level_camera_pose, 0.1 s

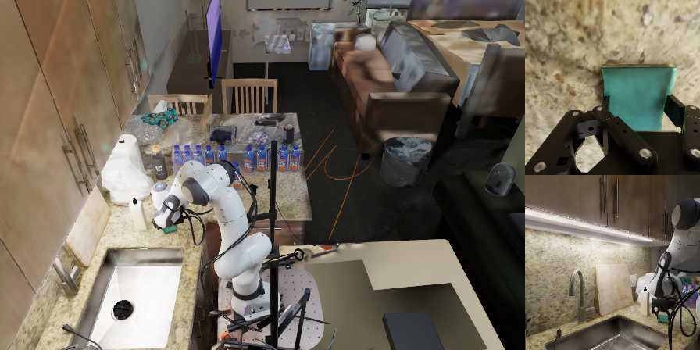R -498 1461 1367, -7 98 18, -92 1 -39, 60. Camera 1626, 0 63 78, 100 0 0
R375865592493598518408501461060

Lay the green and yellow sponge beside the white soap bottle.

R373866593492598518409500459019
